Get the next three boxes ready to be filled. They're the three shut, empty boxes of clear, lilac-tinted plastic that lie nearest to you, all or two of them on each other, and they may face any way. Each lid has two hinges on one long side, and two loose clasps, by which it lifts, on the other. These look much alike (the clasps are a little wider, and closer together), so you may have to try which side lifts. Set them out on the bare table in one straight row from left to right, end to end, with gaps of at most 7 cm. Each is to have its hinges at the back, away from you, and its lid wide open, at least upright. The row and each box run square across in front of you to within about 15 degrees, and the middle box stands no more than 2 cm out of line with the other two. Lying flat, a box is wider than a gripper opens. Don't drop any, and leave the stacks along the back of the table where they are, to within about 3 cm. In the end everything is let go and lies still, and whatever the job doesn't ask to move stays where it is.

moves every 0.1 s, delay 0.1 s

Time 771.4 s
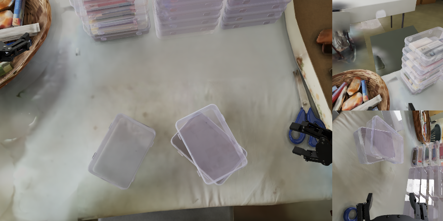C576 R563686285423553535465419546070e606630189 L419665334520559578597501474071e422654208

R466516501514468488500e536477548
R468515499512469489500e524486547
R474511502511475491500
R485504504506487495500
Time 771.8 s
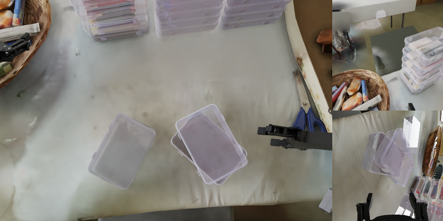C576 R551693285422561512440421512070e614626202 L419665334520559578597501474071e422654208

R494499504502496499500e503498509
Re504495503
hold
hold
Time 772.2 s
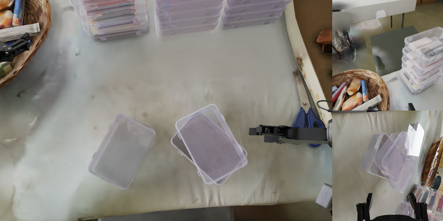C576 R549692286422562511439421509070e615627206 L419665334520559578597501474071e422654208

hold
R490505498
R479510494
R470510491e501499502
R470510490e504496505
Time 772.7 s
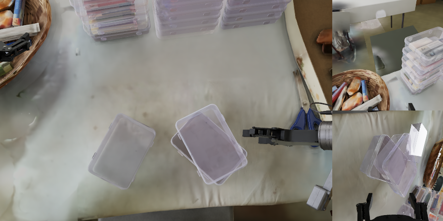C576 R543696285422562512439421509070e614628206 L419665334520559578597501474071e422654208

R479507490
R483502492
R486500495e506492506
R487500493e508489507
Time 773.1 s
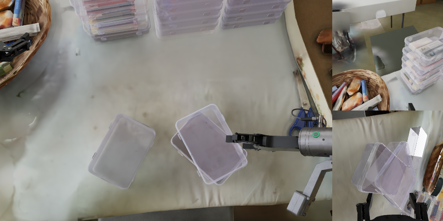C576 R536698282422562512439421509070e615627207 L419665334520559578597501474071e422654208

R494493494500499501500
R497486497
R498480498501500505500
R498478498501500507500e511480504
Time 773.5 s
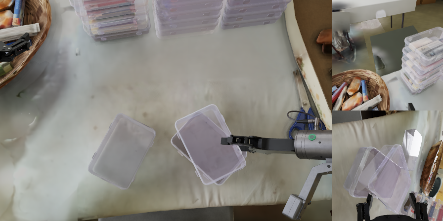C576 R535694281421560511441420509070e617623208 L419665334520559578597501474071e422654208

R497473495501499511500e512477504
R495469491501499513500
R487468488501500510500
R480467485501499507500
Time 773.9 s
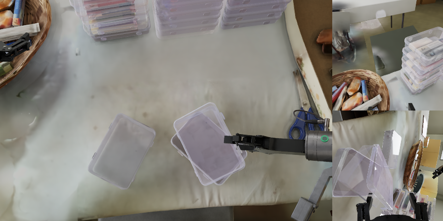C576 R532681279412545513455411507070e621615208 L419665334520559578597501474071e422654208

R471469481500499504500
R468474480
R463481476
R461486476
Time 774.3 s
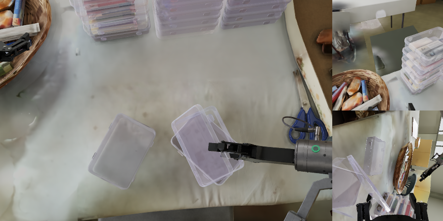C576 R522672274411543513457410506070e623610207 L419665334520559578597501474071e422654208

R460494476
R461500478
R468504484
R475504488
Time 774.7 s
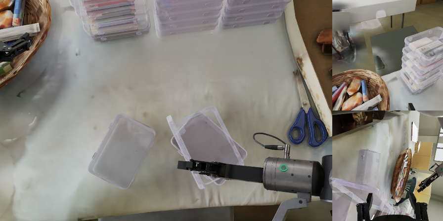C576 R506672265411543512457410506070e620617204 L419665334520559578597501474071e422654208

R491500497
R504495503
R520496517495501498463
R531500526490503495463
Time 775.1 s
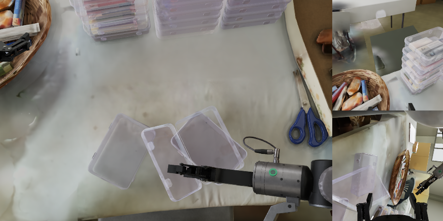C576 R506672265410543511458410510060e619620206 L419665334520559578597501474071e422654208

R523508536482507489474
R510516537474510486493
R499515539472510486500e479538541
R498514542473510487500
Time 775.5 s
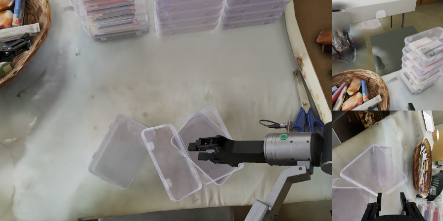C576 R514679278422562502446430546034e616624217 L419665334520559578597501474071e422654208

R496512542473511488500
R497513542472511487500
R496514539472511487500
R496516538473511486500e468500562
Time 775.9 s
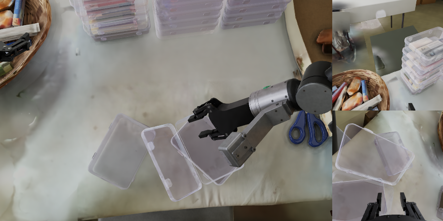C576 R515686292435574485446468578034e605634236 L419665334520559578597501474071e422654208

R496522524477511486500e479489552
R500528515481511484500
R499518504489506491500
R497505502497501498500
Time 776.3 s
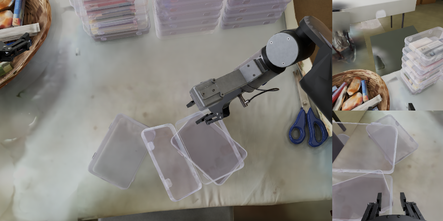C576 R514696298445579472455500589034e597633251 L419665334520559578597501474071e422654208

hold
hold
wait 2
R499510499
R500520500500502500500
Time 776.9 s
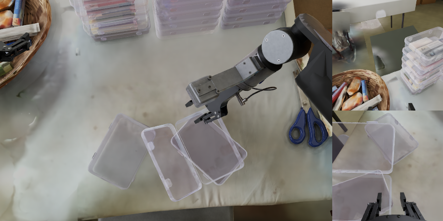C576 R514696299445578472454500589034e596633252 L419665334520559578597501474071e422654208

R500526498
R500526497500502499500e501496504
R500516498500501500465e503493505
R505506500500500499465
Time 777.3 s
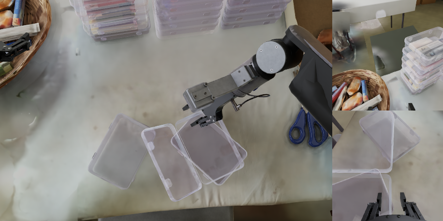C576 R513705298444579473456500590023e595634253 L419665334520559578597501474071e422654208

R502500502500501499477
R501500501
hold
hold
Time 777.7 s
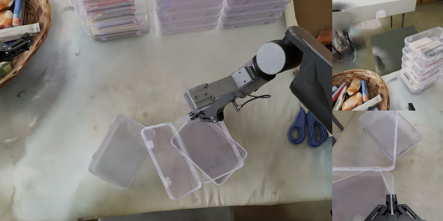C576 R514705298444579473457500590002e596633253 L419665334520559578597501474071e422654208

hold
R500497501
R500494500
R500490500
R499487500e509485508
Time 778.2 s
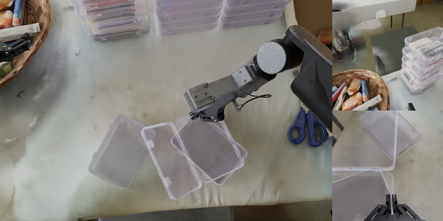C576 R514704298445579474457501590002e597632253 L419665334520559578597501474071e422654208

R499490501e507486508
R502496501
hold
hold
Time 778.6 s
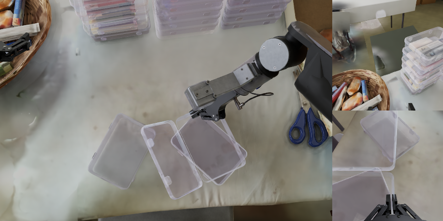C576 R514702298445579474457500590002e600629254 L419665334520559578597501474071e422654208

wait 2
R512500509500511501498
R525500518500523501498
R538502521499530499498
R540501519499532499498
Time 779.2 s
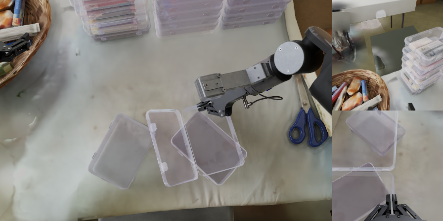C576 R520701304440579487478500597002e604627249 L419665334520559578597501474071e422654208

R541501516500533500498
R542502512500533500498
R542503508499532500498
R540502506499532500498
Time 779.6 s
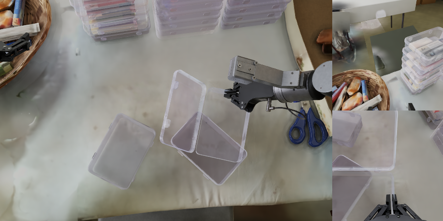C576 R538701313441578520531499595002e615622234 L419665334520559578597501474071e422654208

R539503503499532499498
R537503499499532500498
R535503496499532500498
R534503495498532500498
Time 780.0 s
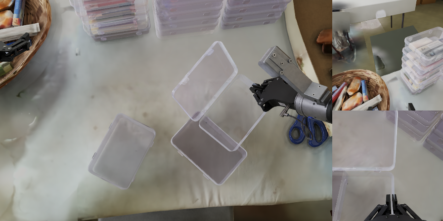C576 R553701316457578546572499569002e620618222 L419665334520559578597501474071e422654208

R530503493498531500498e501502473
R528502493499531500498e496509473
R523502490500532501498
R520503489500532501498
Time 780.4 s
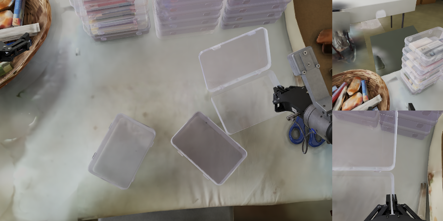C576 R565701315480579558594499534002e619619214 L419665334520559578597501474071e422654208

R513513491500527502498
R509522494500522502498
R505531497499511501498
R499534499
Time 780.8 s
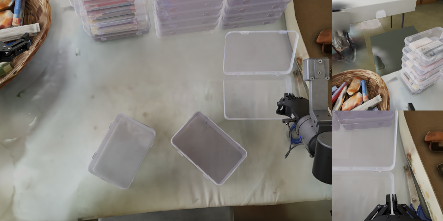C576 R571708312501579562600500500002e613629207 L419665334520559578597501474071e422654208

R500524501
R500515501
R501506502
R501502501
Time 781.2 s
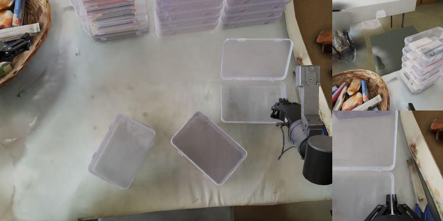C576 R571715311501579561600500500002e611632207 L419665334520559578597501474071e422654208

R500500501501500500520
R500500501501500500520
R501501500500500500516
hold
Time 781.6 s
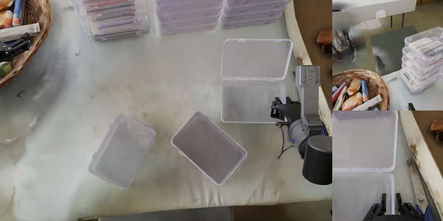C576 R571715312500579562600500500020e610633207 L419665334520559578597501474071e422654208

Re497503497
Re497503497
hold
hold
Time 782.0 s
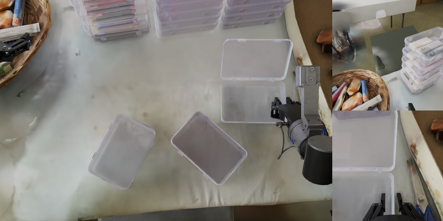C576 R571715312500579562600500499020e610633207 L419665334520559578597501474071e421654206

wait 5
R500489500 L503504494503508508500
R500478500 L506509488505515517500
R499471501 L509516481505520523500
R499473501 L511517479506522525500
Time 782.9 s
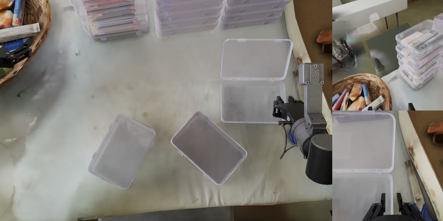C576 R572710312501579561600500499020e611632206 L421666332522557579591518462071e417651202

R499484501 L511519478506523525500
R499493501 L511519478506523525500
L510518479507522525500
L510518479507522525500
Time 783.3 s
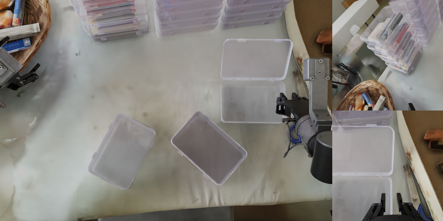C576 R572705312501579562600500499020e613630206 L425673323527557578557556439071e406641191

L510518478506523525500
L510518478506523525500
L511518478506523524500
L512519477506523524500
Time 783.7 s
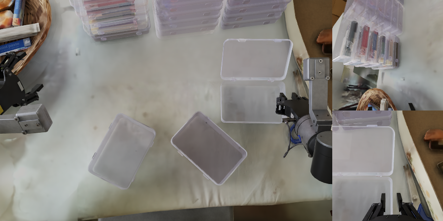C576 R571705312500579562600500499020e613630206 L429679315531559575511576436071e398632186

L513521473506526521500
L517524469506529518500
L517530463504531512500
L520533458501532507500
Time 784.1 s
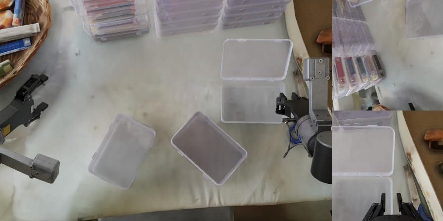C576 R571705312500579562600500500020e613630206 L437687304546560566467580450071e391624187

L519536455499533504500
L522535454498534500500
L517530462498528499500
L513524471499522500500
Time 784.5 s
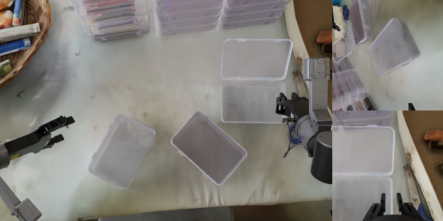C576 R571705312500579562600500500020e613630206 L445700286569561539446579470071e386620193

L507512486499512500500
L502503498499503500500
hold
hold
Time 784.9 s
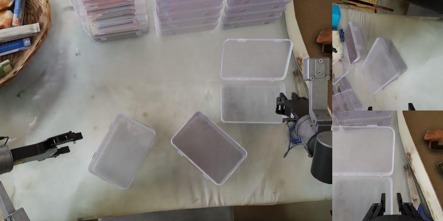C576 R571705312500579562600500500020e613630206 L447703282572562531443579475071e385621197

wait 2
L511505499
L522509498
L529511496
L530510497501501499500
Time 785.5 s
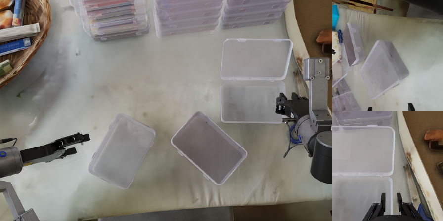C576 R571705312500579562600500500020e613630206 L453706282572562531443578475071e387624196

L524507497
L518504497
L513502496
L512501495
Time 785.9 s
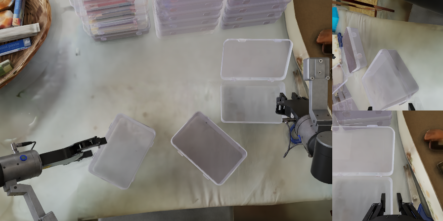C576 R571705312500579562600500500020e613630206 L461708280572562531443579476071e389627196

L507495496
L504489497500500499500
L501483498501500497500
L500481498502501495500
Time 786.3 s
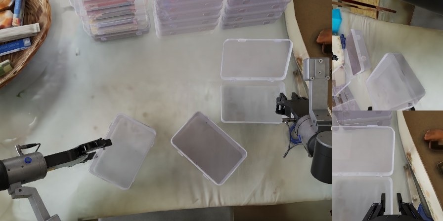C576 R571705312500579562600500500020e613630206 L463705279573560531445580476071e389627195

L502476496504501491500
L504471493505500488500
L511469488504500489500
L517467486503500492500
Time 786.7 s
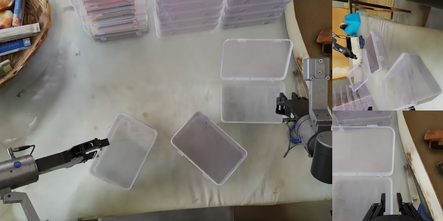C576 R571705312500579562600500500020e613630206 L465694278581548534456588481071e387622192

L526468484502500495500
L530472482
L535479480
L538484480
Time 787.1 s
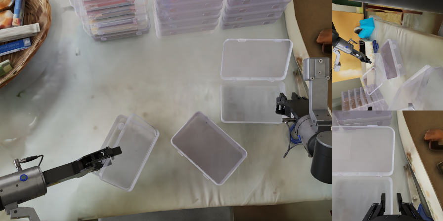C576 R571705312500579562600500500020e613630206 L476682271583542536461591484071e387618187

L539493479
L539500479
L534506482
L529507486
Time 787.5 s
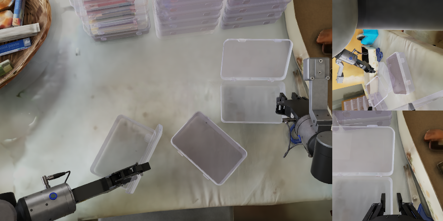C576 R571705312500579562600500500020e613630206 L491682263583542535461591484071e391620183

L513504494
L500500501
L480497513497499501463
L467495522495499502463
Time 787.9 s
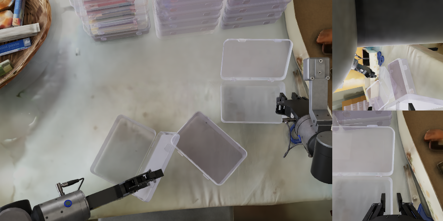C576 R571705312500579562600500500020e613630206 L492682263584542535462591481059e392623184

L474507532484498507475
L487518536472496510493
L497516540469496510500
L499516542469496510500
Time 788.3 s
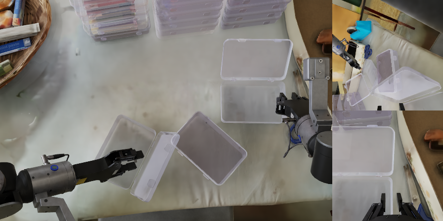C576 R571705312500579562600500500020e613630206 L485688274576562520454573449034e392629197

L500516544469496510500
L501515544470495509500
L501516542470495509500
L501518540470495510500e522503581
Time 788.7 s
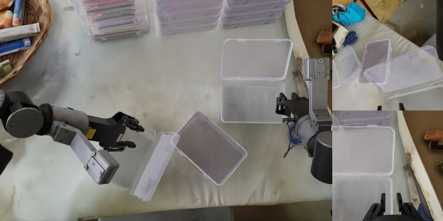C576 R571705312500579562600500500020e613630206 L484696288565575491450533420034e399640223

L502523528474494511500e511487572
L497531516479494515500
L498521504488497509500
L500506503497500503500e501494513
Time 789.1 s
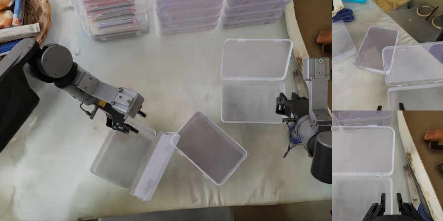C576 R571705312500579562600500500020e613630206 L484705295556578473455502411034e404639243

Le498496504
hold
hold
hold
